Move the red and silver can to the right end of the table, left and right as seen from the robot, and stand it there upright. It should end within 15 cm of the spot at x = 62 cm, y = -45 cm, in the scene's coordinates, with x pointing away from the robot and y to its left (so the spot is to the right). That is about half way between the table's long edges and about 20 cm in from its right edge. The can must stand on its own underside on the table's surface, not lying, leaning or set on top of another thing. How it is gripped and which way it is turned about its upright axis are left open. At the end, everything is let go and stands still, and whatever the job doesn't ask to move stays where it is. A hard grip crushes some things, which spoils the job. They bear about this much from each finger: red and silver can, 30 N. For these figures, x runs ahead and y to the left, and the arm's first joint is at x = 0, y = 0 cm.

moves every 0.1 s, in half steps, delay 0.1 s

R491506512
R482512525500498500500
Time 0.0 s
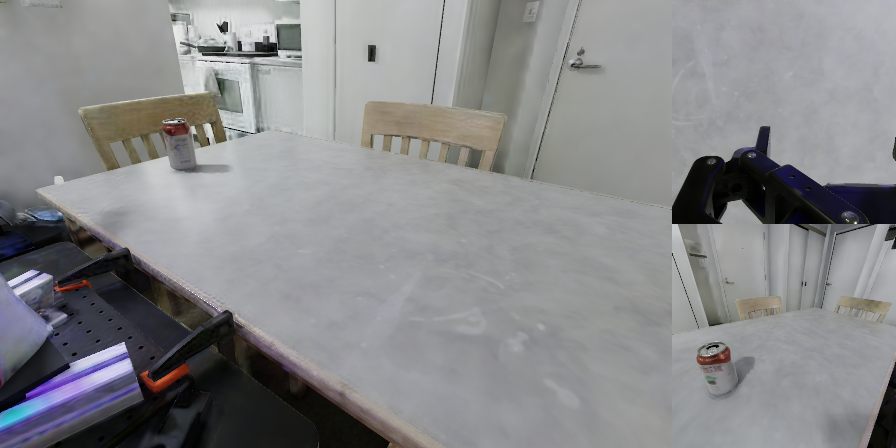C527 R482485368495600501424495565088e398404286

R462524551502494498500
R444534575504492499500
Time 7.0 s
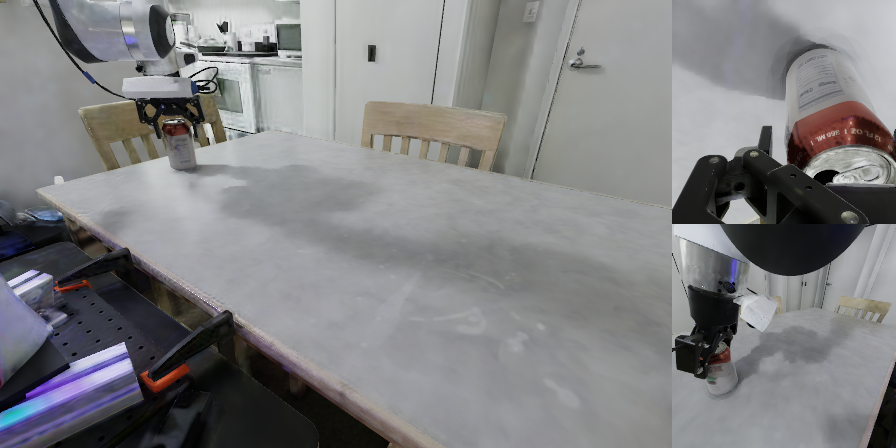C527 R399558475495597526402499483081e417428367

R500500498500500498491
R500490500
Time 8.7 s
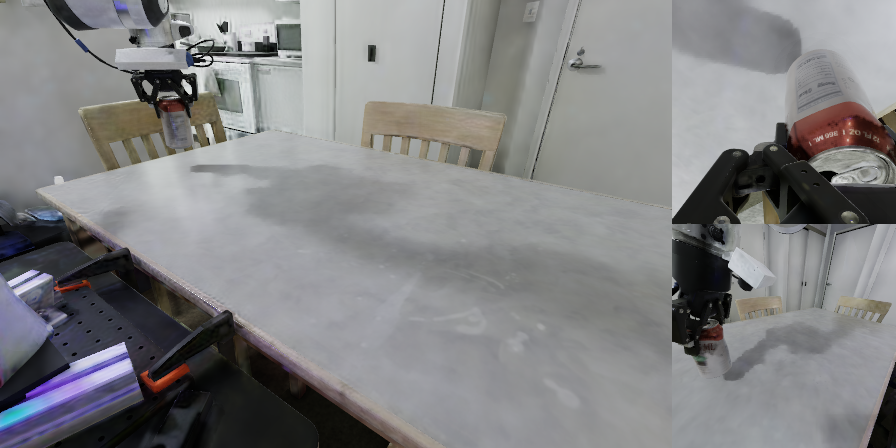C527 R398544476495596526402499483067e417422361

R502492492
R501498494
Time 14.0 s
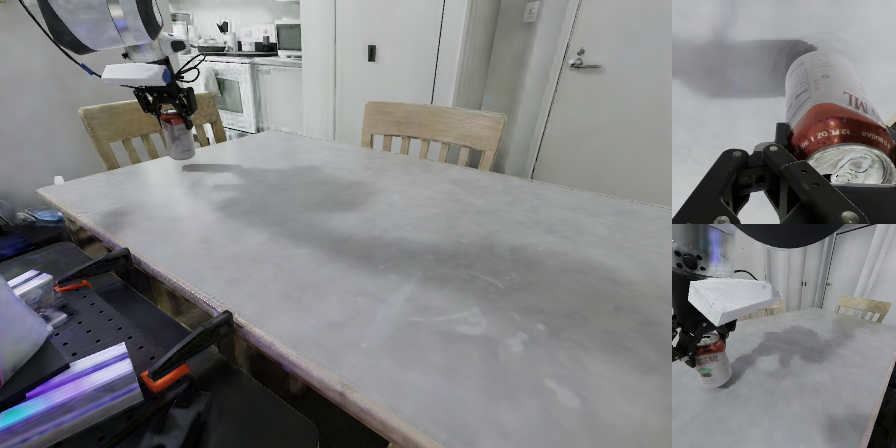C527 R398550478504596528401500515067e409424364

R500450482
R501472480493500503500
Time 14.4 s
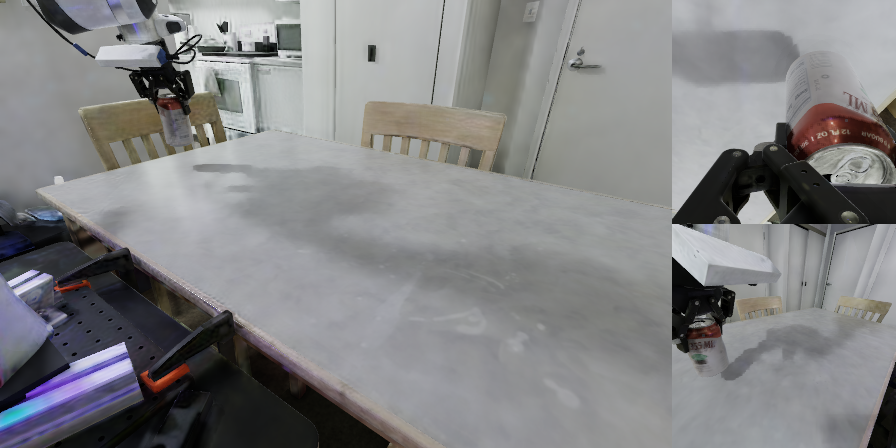C527 R398542477506596528401501515067e409421360

R498502483495498505500
R497500485495498505500
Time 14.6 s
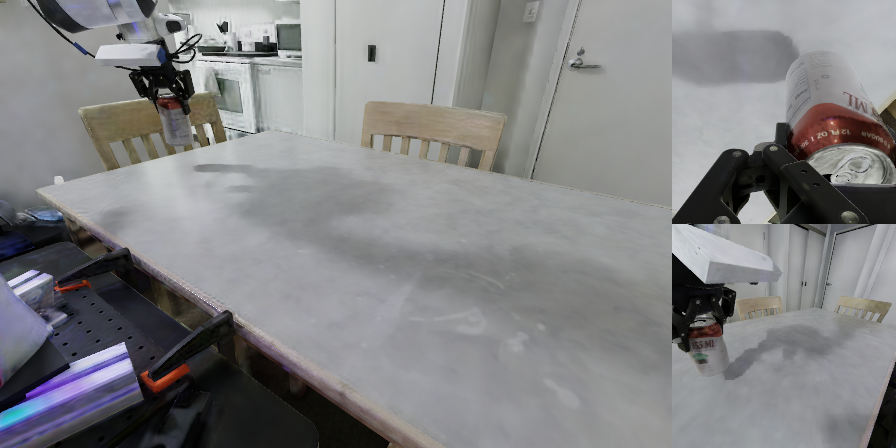C527 R399542477506596528401501515067e410421360

R497498487495498505500
R498498489
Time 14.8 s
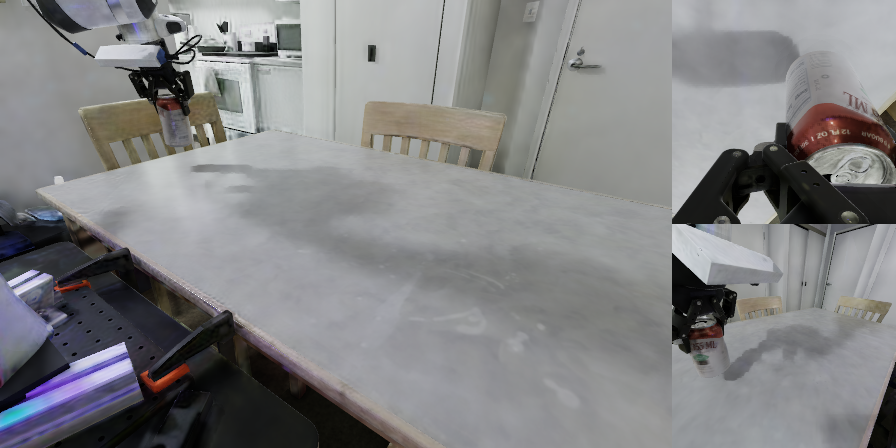C527 R398543476505596527401500516067e410421360

R500498492
R501498496
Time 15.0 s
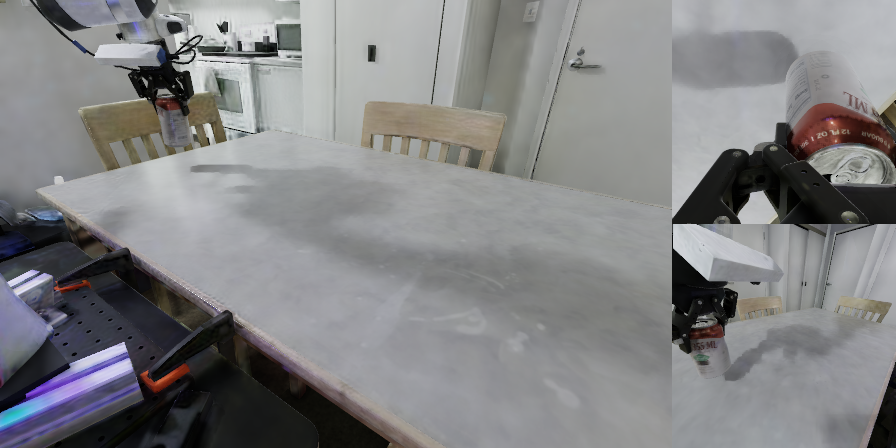C527 R398542476503597526401499515067e410420360

hold
hold
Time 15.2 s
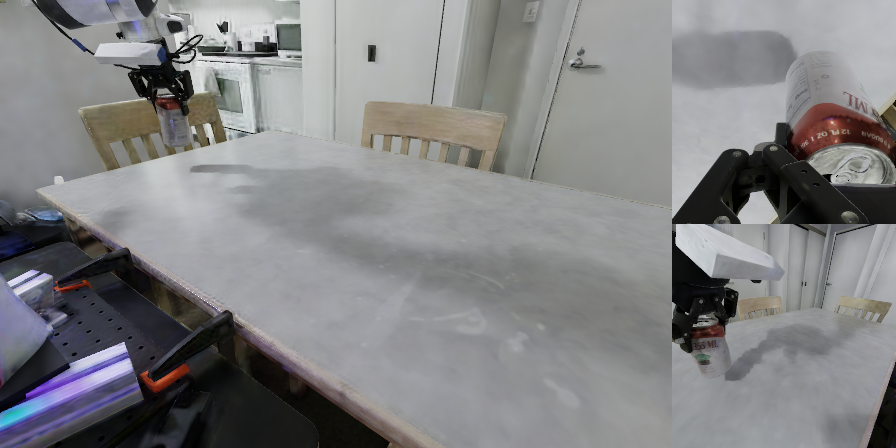C527 R398542475503597525401499515067e410420359

hold
hold
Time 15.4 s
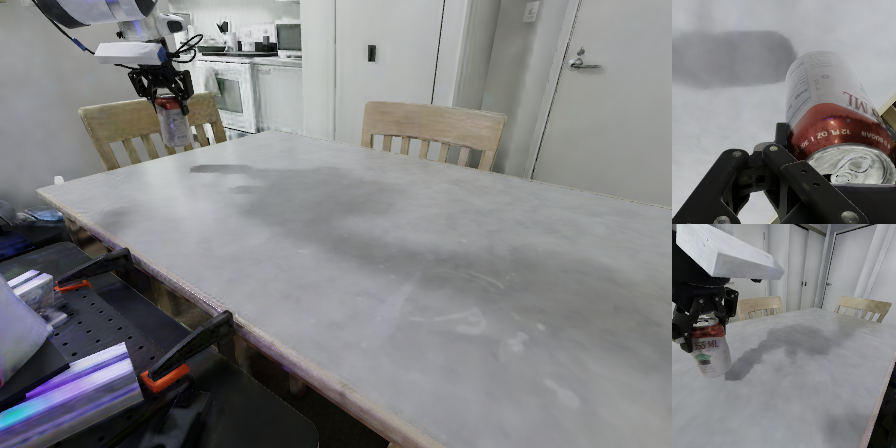C527 R398542475503597525401499514067e411420359

R514502493
R528502486500504498500
R557500468500506498500
R580498455502508498500
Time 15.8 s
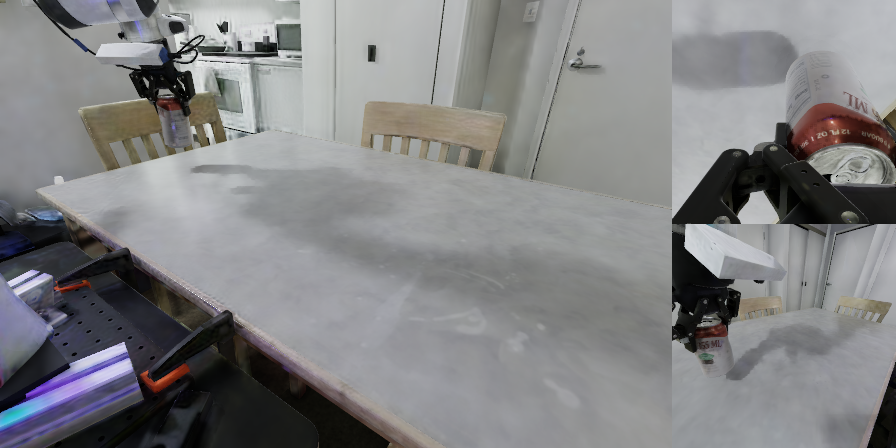C527 R400543474503597524401500515067e411420359

R615496438502512498500
R636494424504516499500
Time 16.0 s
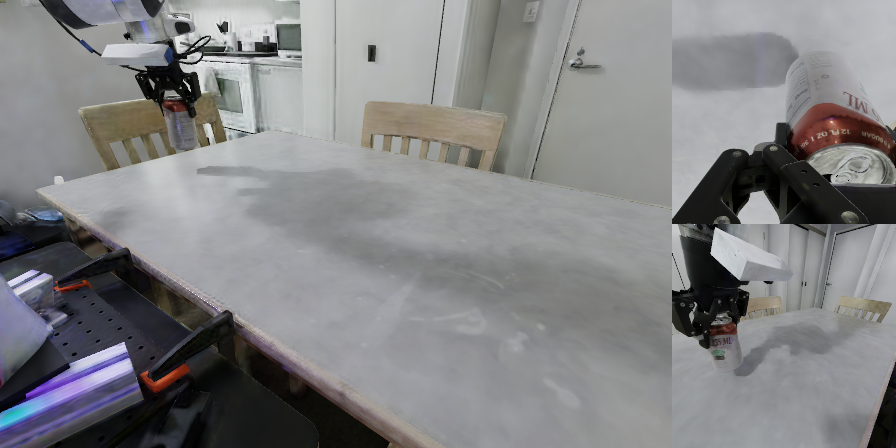C527 R406543471504597523402500517067e413418357

R651494413504520499500
R656492408506522501500
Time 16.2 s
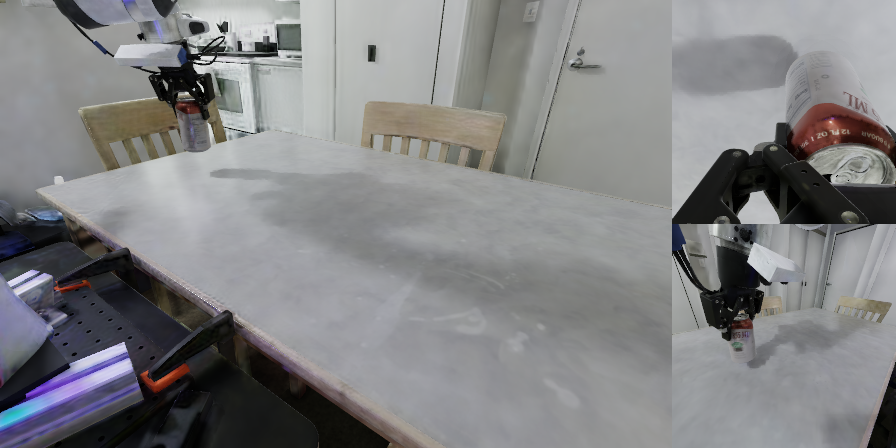C527 R420543464506597523403501523067e416415353

R655492404506524501500
R655492406506524499500
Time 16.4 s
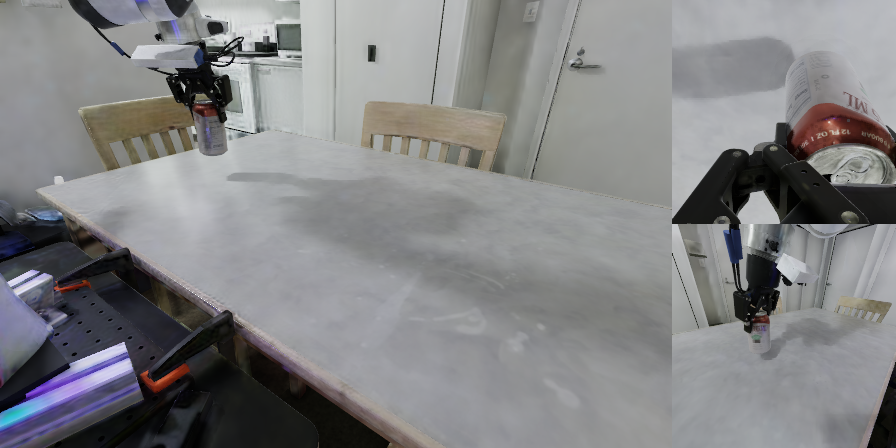C527 R429543459507597523404500528067e418413350

R653492405504526499500
R650492409504528499500
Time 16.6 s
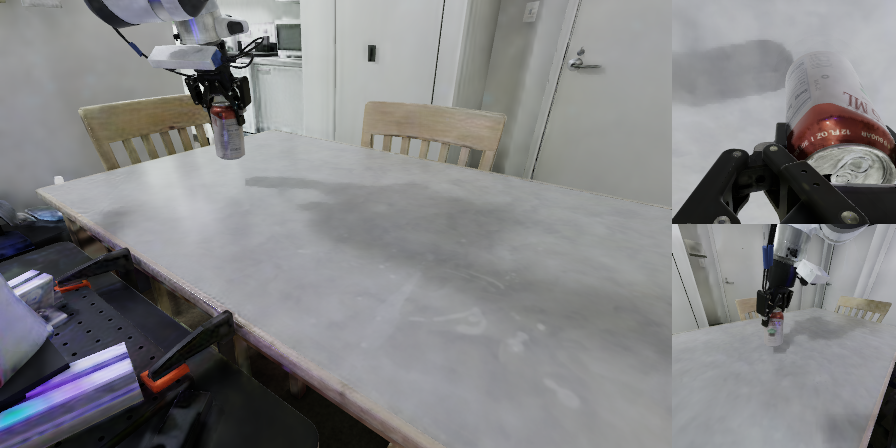C527 R441543451508597522406500534067e421411346

R649492411504528499500
R651492413507530497500
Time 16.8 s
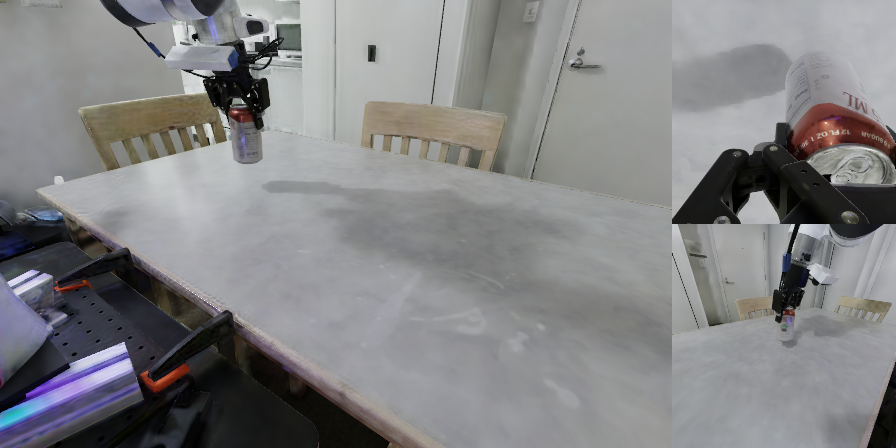C527 R453543444510597521409500541067e423410342

R653492414507530497500
R654494416507532497500
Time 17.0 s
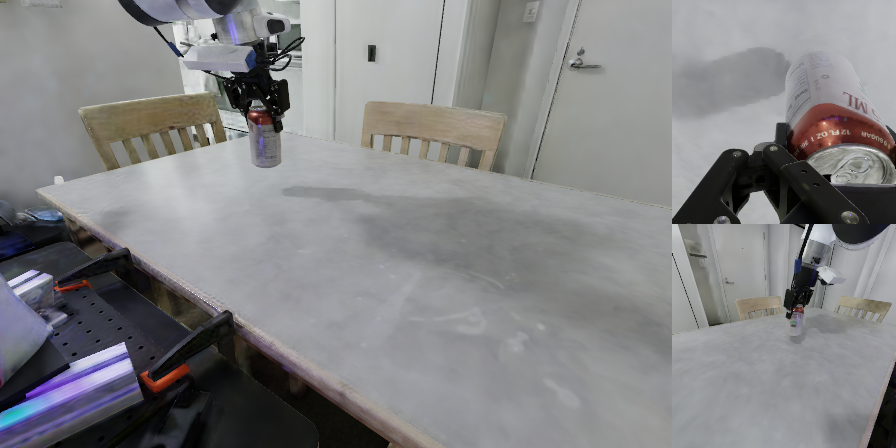C527 R465543437511597520412500548067e425409340

R656494416505532497500
R656494418505532497500
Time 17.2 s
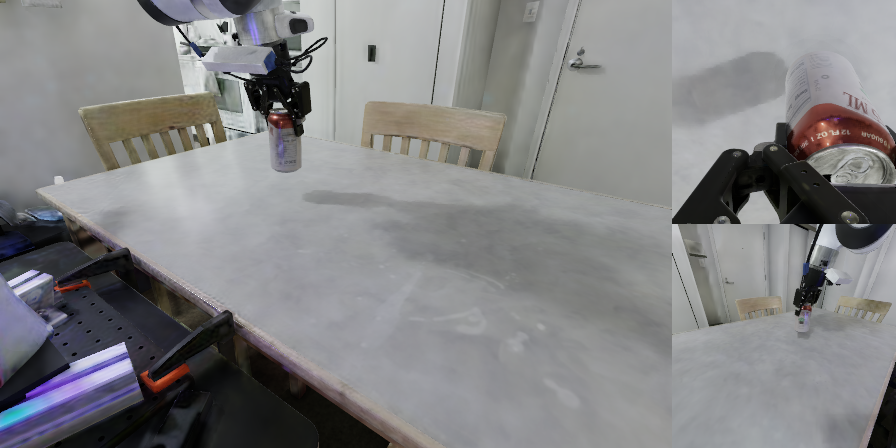C527 R480543427514597519418500557067e428408337

R657494421505532497500
R659494421505532497500
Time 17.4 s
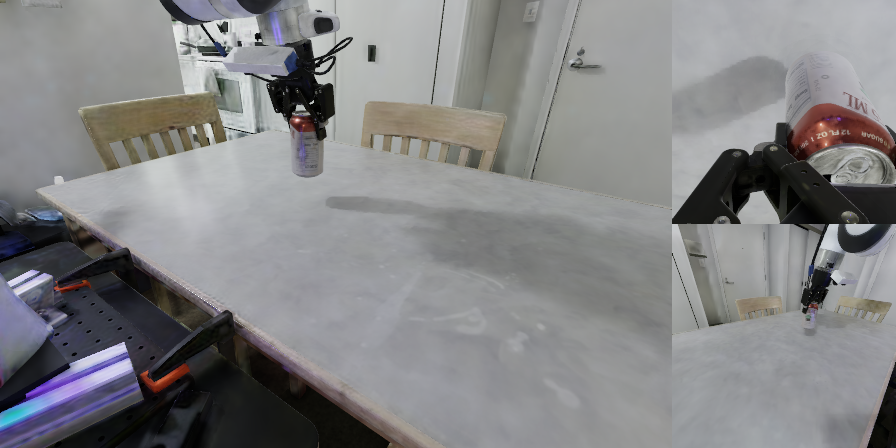C527 R489543422515597518422500562067e430408336

R661496424505532497500
R666496427503532497500
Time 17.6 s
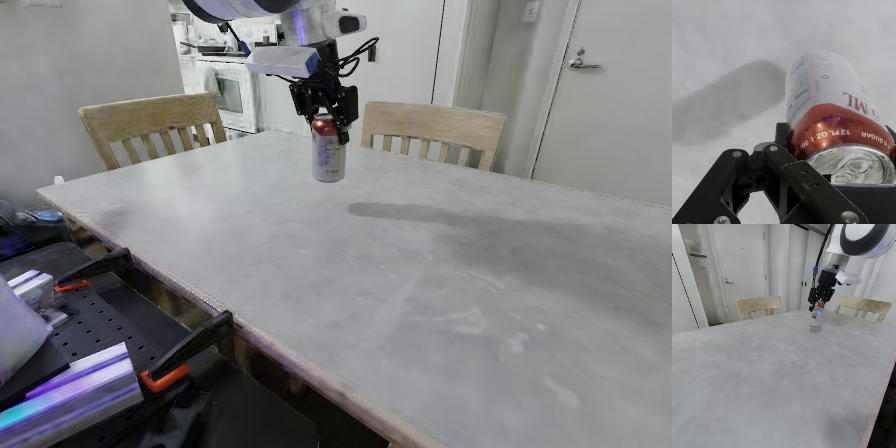C527 R500542414516597517427500569067e432408334

R670500430503532497500
R674506431500532498500
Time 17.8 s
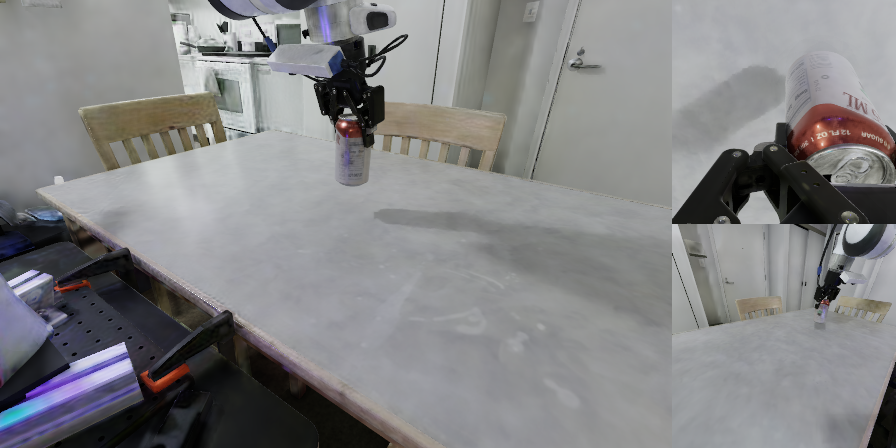C527 R514541405519597517435499576067e435409333

R676510431500532498500
R679512432498530498500
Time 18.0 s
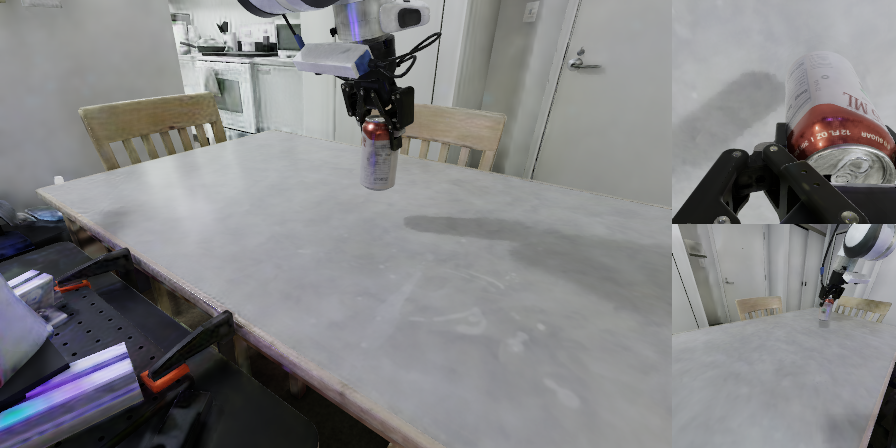C527 R523541400520597516440499580067e438409332

R680512430498528498500
R682512430498528498500
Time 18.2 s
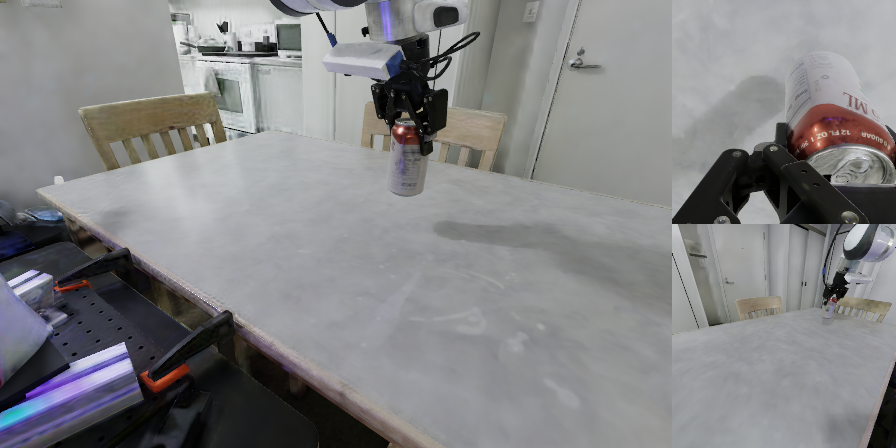C527 R534541393521597514447499585067e442411333

R684514429498526500500
R687514427498524500500
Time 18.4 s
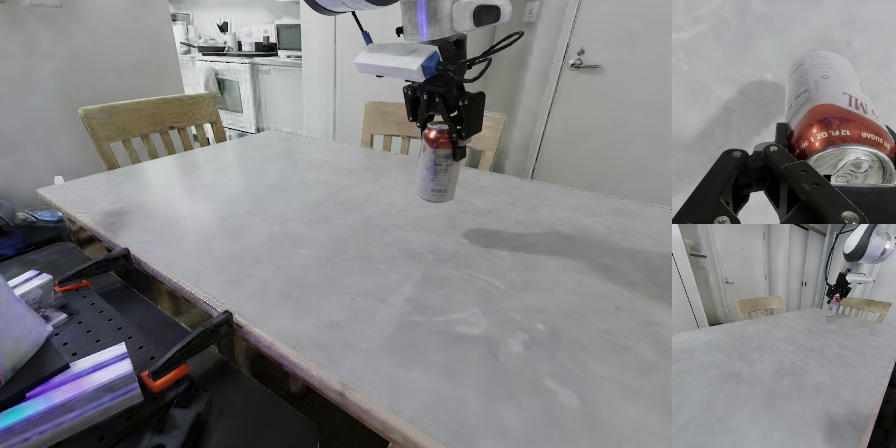C527 R546541387522597513453499588067e447414333

R686514429498522498500
R688516430498520498500
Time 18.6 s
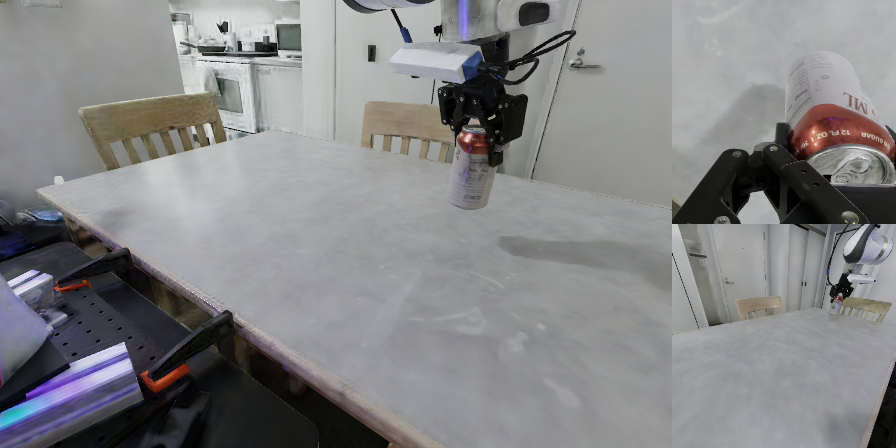C527 R557540380522597511459499591067e452417333

R677518435498518498500
R665518441498514498500
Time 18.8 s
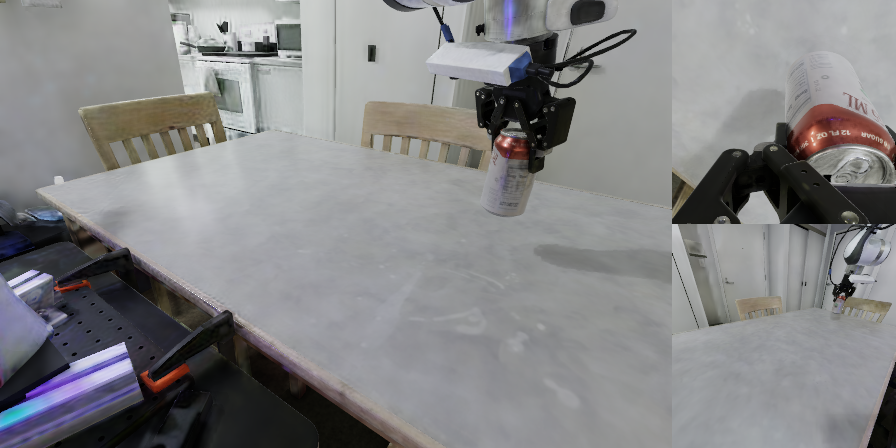C527 R572540372523597510465498594067e459422333

R644532455497510497500
R625546465497506497500
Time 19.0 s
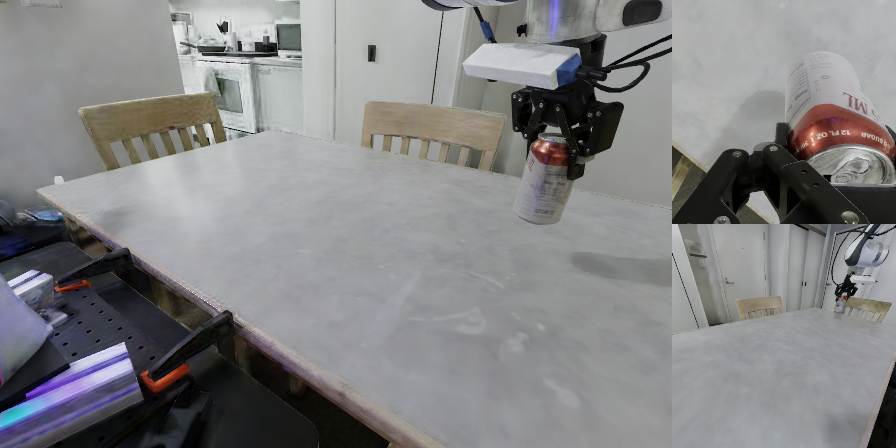C527 R579541368523597510468498595067e463425332

R595568480
R574586492
